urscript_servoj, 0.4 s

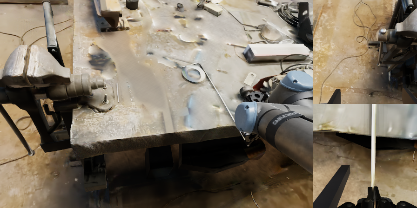R joints -106 -84 -135 -56 89 -16, 289 -539 25, -8 0 -100, -1 -100 0, 5. L joints -43 -53 -111 -85 70 41, 374 379 375, 48 1 -88, 2 -100 0, 88. Camera 75 -2 712, 52 -29 -80, -30 -94 15
servoj([-1.8522, -1.4725, -2.3508, -0.9705, 1.5489, -0.2797]) # right
rq_move(239) # right
servoj([-0.7579, -0.9274, -1.9348, -1.4808, 1.2243, 0.7222]) # left
rq_move(0) # left

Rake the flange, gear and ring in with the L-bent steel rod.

servoj([-1.8891, -1.3919, -2.4187, -0.9842, 1.5431, -0.3177]) # right
rq_move(255) # right
